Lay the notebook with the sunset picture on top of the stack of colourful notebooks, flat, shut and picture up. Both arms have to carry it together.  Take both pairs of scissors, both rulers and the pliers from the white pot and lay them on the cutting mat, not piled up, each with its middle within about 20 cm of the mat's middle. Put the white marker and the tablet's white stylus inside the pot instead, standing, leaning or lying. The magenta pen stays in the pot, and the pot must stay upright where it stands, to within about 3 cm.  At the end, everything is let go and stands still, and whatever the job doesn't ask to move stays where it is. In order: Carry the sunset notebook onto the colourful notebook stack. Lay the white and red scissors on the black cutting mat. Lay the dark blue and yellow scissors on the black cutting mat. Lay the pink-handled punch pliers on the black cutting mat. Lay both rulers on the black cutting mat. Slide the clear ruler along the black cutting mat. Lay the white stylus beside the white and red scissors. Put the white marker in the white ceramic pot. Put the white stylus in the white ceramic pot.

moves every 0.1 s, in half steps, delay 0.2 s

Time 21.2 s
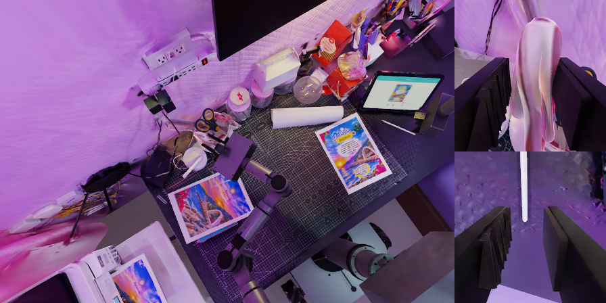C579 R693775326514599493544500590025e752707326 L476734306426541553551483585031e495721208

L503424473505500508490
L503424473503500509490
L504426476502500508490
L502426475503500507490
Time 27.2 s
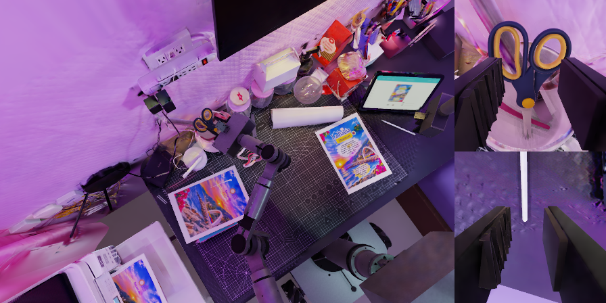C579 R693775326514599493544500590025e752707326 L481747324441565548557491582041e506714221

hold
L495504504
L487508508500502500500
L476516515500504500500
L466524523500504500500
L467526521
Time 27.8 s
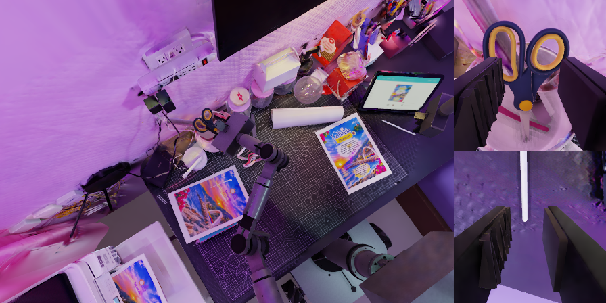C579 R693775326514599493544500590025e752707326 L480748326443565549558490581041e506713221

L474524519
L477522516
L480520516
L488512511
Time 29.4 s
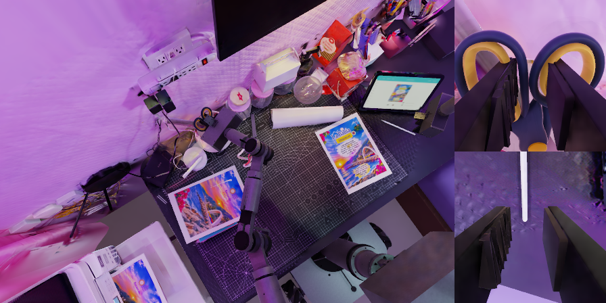C579 R693775326514599493544500590025e752707326 L470756333443565550559491580020e508711224

L502500501500500500504
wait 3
L497488501
L497476501
L498454503
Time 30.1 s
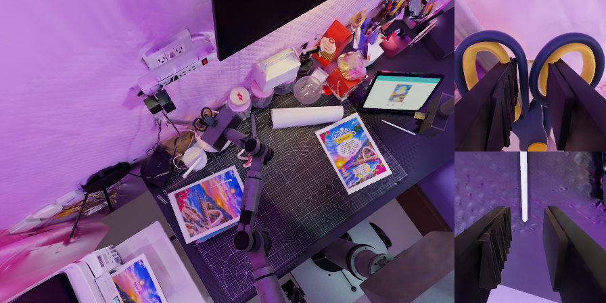C579 R693775326514599493544500590025e752707326 L470756333443566550559491580020e508710224

L494434506
L491424506
L491422506
L491420506
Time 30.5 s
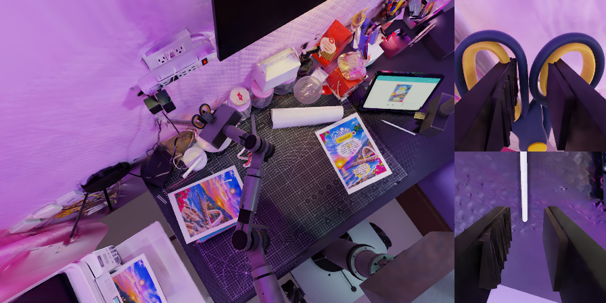C579 R693775326514599493544500590025e752707326 L469746333443566549559491580020e507706225

L493420507
L499424502498502499500
L504428493497502498500
L532446461488508490500
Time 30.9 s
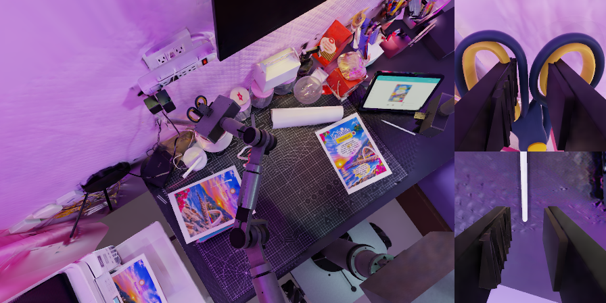C579 R693775326514599493544500590025e752707326 L468729334443566549559492580020e505699228

L563464433479514481500
L575484432479514481500
L579498434478512483500
L582522444481512485500
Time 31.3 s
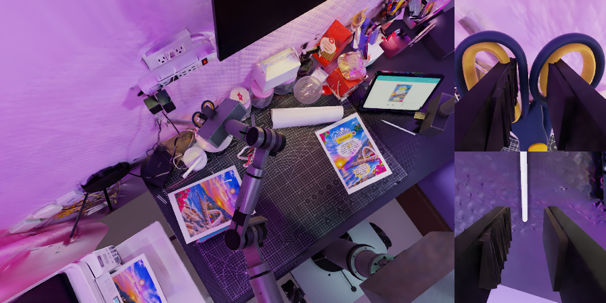C579 R693775326514599493544500590025e752707326 L477719323453577544564495577020e502694228

L586542453484510487500
L589554455484510487500
L589560455484508487500
L588562457486508488500e537550498
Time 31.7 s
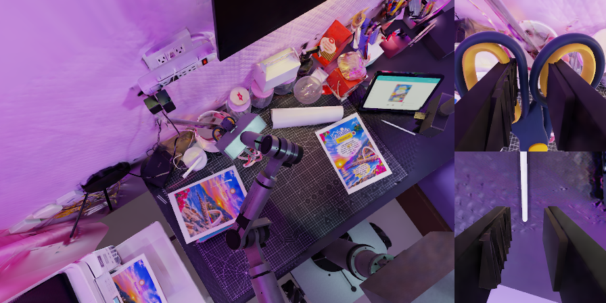C579 R693775326514599493544500590025e752707326 L495724311465587536570499571021e504698228

L588560457486510488500e541550496
L590562458486508488500
L591562457485508490500
L592562455483510489500
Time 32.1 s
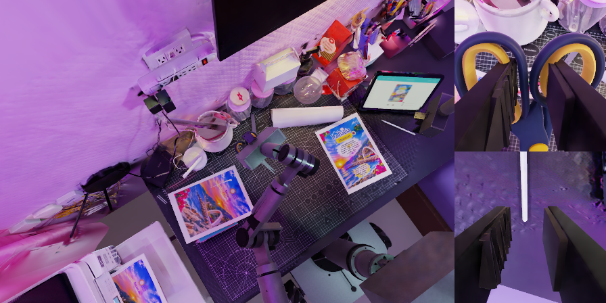C579 R693775326514599493544500590025e752707326 L514737301475593527574500567021e511707227

L591562457484508487500
L589562455486508488500
L589560455486510488500
L585566458486508488500e522524488
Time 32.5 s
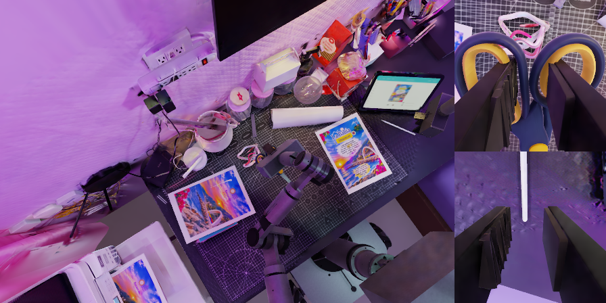C579 R693775326514599493544500590025e752707326 L536752290486598517579501561021e519716225

L581570460487508491500e516522487
L571578461488508492500
L566586464488506492500
L554586468490504493500
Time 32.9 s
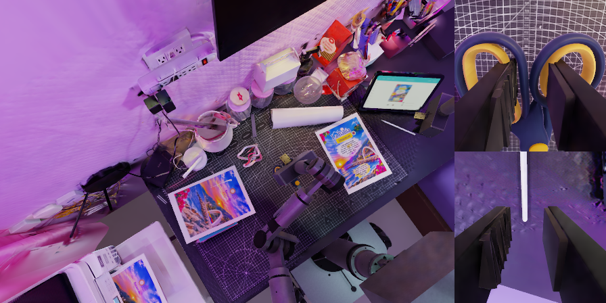C579 R693775326514599493544500590025e752707326 L553767282494600508583500556021e525723221

L545580475493502496500e503518485
L524562485e490504493
L503546495
L499528497
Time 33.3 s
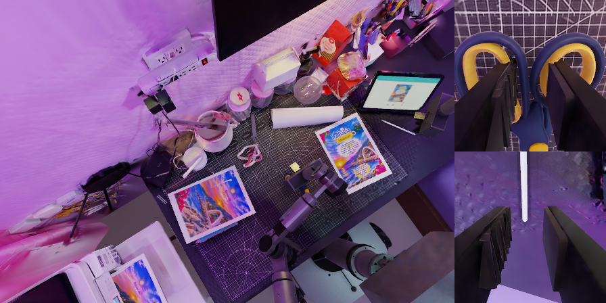C579 R693775326514599493544500590025e752707326 L563782277498600503584500554021e528727218

L499516497
L500508500498502499518e487490506
L500502500498502499518e486488507
L497498501502500501505
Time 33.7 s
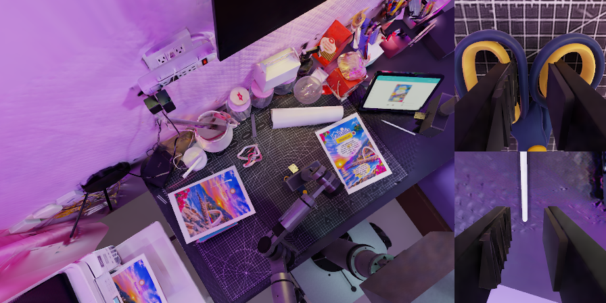C579 R693775326514599493544500590025e752707326 L564788276498600502584500554027e527728216

hold
hold
hold
hold
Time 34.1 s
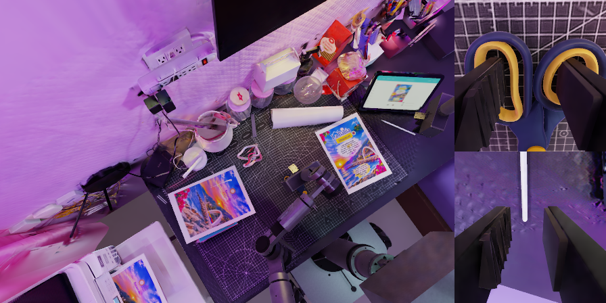C579 R693775326514599493544500590025e752707326 L563788276498600503584500554038e525727217

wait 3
L500486500
L501470498
L494442506502498501500
L488420511503494502500e479458529
L465422535513486506500e468456527
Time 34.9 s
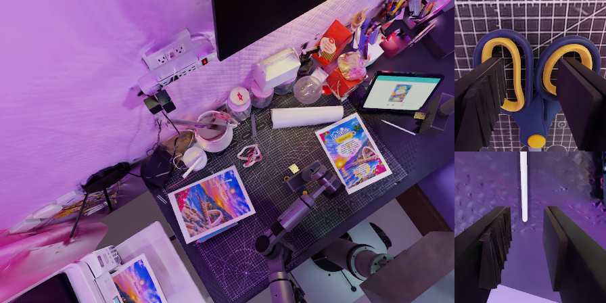C579 R693775326514599493544500590025e752707326 L563783276498600502584501554038e525726218

L437432552520482510500
L432438556521480511500
L431440558521476511500
L429438557521476511500
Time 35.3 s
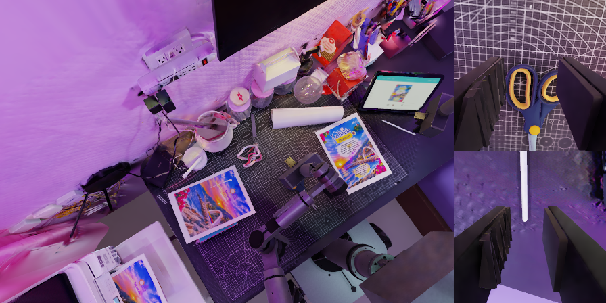C579 R693775326514599493544500590025e752707326 L554768284492599512577499563038e519718223

L429438557521478511500
L429440557521478511500
L429438557521476511500
L431438558520476513500
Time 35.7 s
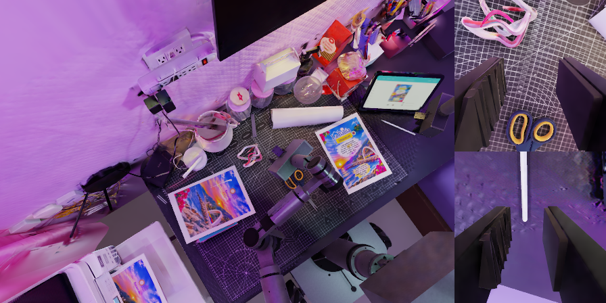C579 R693775326514599493544500590025e752707326 L538755296480595525565494576038e515712226

L431438558520478513500
L429444557521478511500
L428450556521478511500
L434478553516482508500
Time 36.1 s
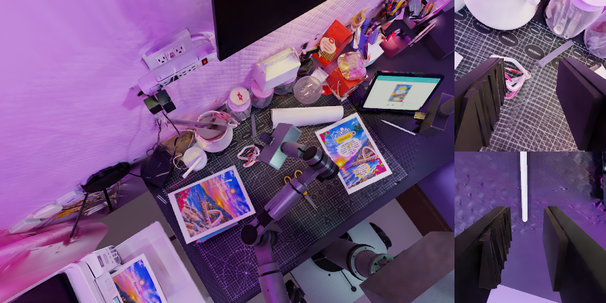C579 R693775326514599493544500590025e752707326 L523742309466587535552486585038e513704229

L442504548512486508500
L459512533507490504500
L476510518503494502500
L490504508
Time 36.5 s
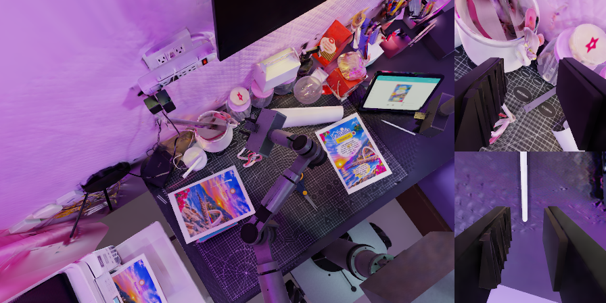C579 R693775326514599493544500590025e752707326 L509738320456581539541479589038e513700230

hold
hold
hold
hold
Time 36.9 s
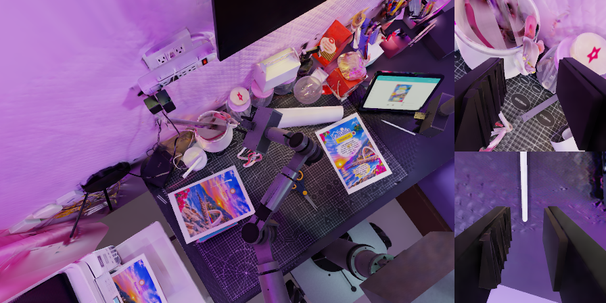C579 R693775326514599493544500590025e752707326 L507739322454580540540479589038e513700230

L494510506
L489518510
L481534514
L475546520
L475542517
L478536515
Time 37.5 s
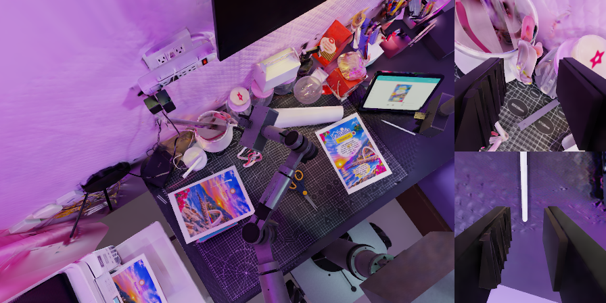C579 R693775326514599493544500590025e752707326 L504745326455580540540478589038e514701230

L487524508
L492514505
L498506503500500500493
L500502500500500500493
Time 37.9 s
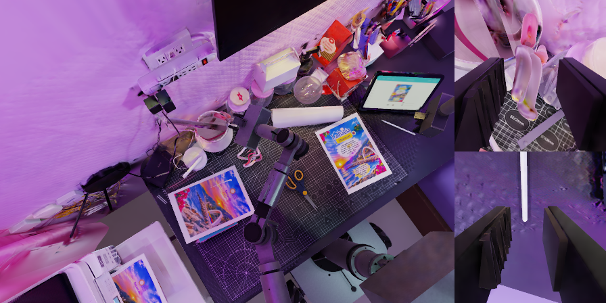C579 R693775326514599493544500590025e752707326 L500750328454579540539478589038e515702230

L500500500500500500485
L500500500500500500485
L500500500500500500486
L500500500500500500488
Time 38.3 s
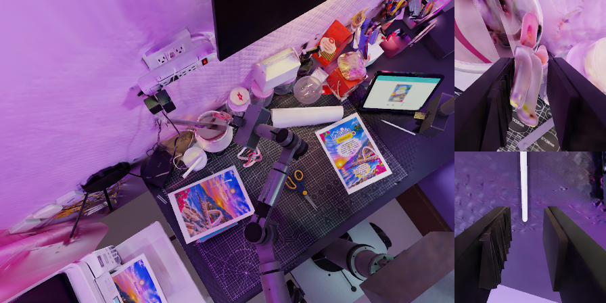C579 R693775326514599493544500590025e752707326 L500751328454579540539478589020e515702230

L500500500500502500489
L500500500500502500490
L500502500499500502494
L500502500500500500494
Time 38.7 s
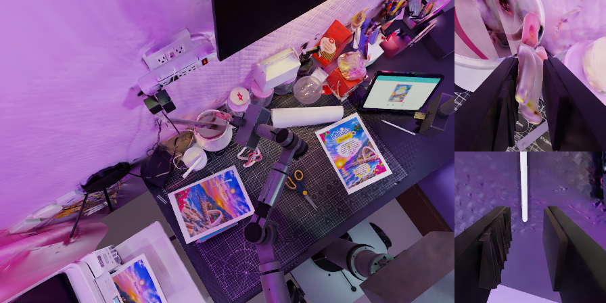C579 R693775326514599493544500590025e752707326 L500751329454579540540477589016e515702230

L500500500500500500493
hold
hold
hold
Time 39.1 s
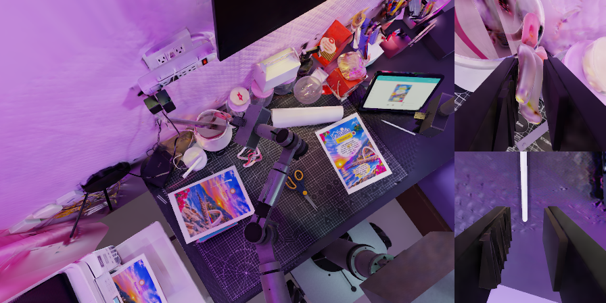C579 R693775326514599493544500590025e752707326 L500751329454579540540478589016e515702230

L504488498502500501490
L507480497504500505490
L517460497508500510490
L526444493513500513490
L530436494515500514490
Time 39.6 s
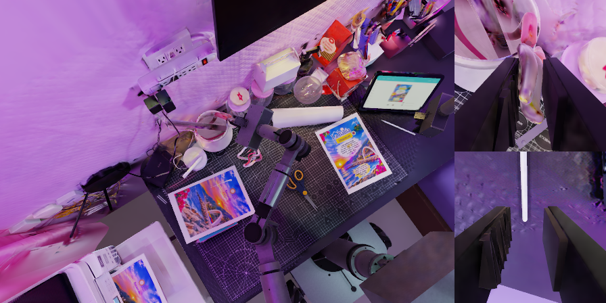C579 R693775326514599493544500590025e752707326 L503747327451577542541477588016e515702230

L532434492513500516490
L533434490513502516490
L535434490515502514490
L552454472513508516490
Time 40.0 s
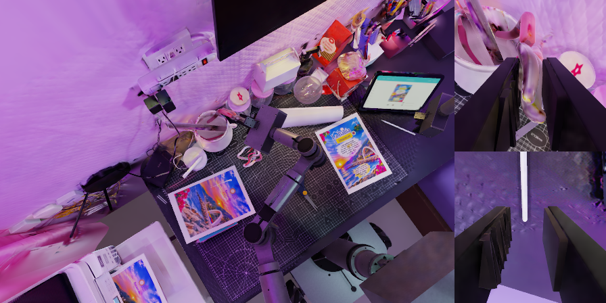C579 R693775326514599493544500590025e752707326 L508735326444567549543474586015e515703230

L568474454512516518490
L579494444511520517490
L584506440511522517490
L586522449511522517490
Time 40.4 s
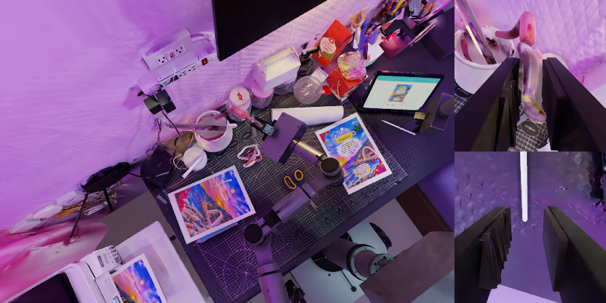C579 R693775326514599493544500590025e752707326 L521725318441554560554472579015e515706228

L587538459511522517490
L586552463511522517490
L588562467510522518490
L585564469508522517490
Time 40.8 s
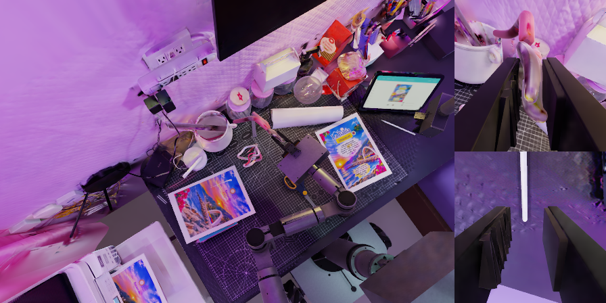C579 R693775326514599493544500590025e752707326 L538730308445540573570474567015e517715224

L586566470508522517490
L587566469510522518490
L587562469510522518490
L580568469509520515490
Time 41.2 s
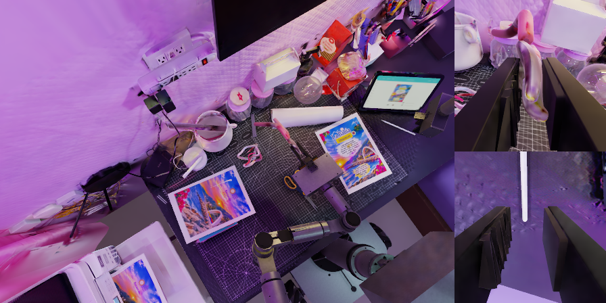C579 R693775326514599493544500590025e752707326 L560745300455526586584480550014e525724219

L573572469508516513490
L559582469505510508490
L550592468502506504490
L535588473
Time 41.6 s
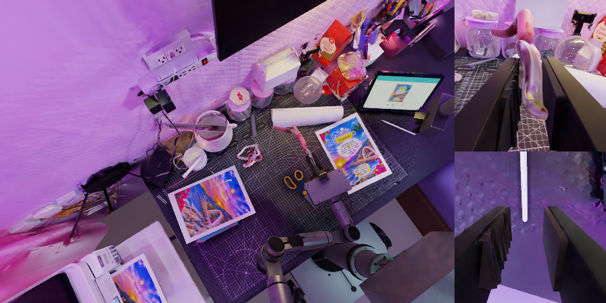C579 R693775326514599493544500590025e752707326 L575761294464517592591486538014e534731214

L524582478
L513562487
L503542495
L501526498
